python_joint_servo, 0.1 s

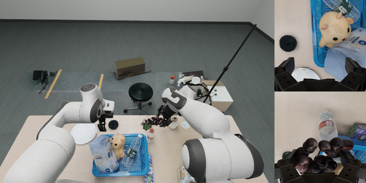R joints 12 2 -10 -129 32 117 10, 479 -131 226, -17 46 -87, -95 -32 1, 70. L joints -3 -32 0 -149 -7 118 41, 376 211 310, 2 -11 -99, -100 -8 -1, 85. Camera -74 1 1110, 68 4 -73, 8 -100 2
right.servo_j([0.211, 0.042, -0.169, -2.246, 0.567, 2.050, 0.173])
right.gripper.move(0.070)
left.servo_j([-0.044, -0.556, 0.002, -2.599, -0.122, 2.067, 0.719])
left.gripper.move(0.085)

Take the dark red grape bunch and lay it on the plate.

right.servo_j([0.241, 0.064, -0.135, -2.226, 0.594, 2.077, 0.216])
right.gripper.move(0.040)
left.servo_j([-0.070, -0.468, -0.006, -2.555, -0.191, 2.125, 0.684])
